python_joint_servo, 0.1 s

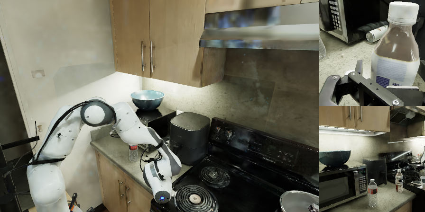R joints -9 29 -25 -129 108 99 27, 588 -119 125, 75 62 -23, 64 -77 1, 88. Camera -125 -718 852, 70 62 -35, 67 -75 0
arm.servo_j([-0.158, 0.515, -0.429, -2.258, 1.876, 1.724, 0.474])
arm.gripper.move(0.088)

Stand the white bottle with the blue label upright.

arm.servo_j([-0.179, 0.482, -0.450, -2.283, 1.832, 1.708, 0.482])
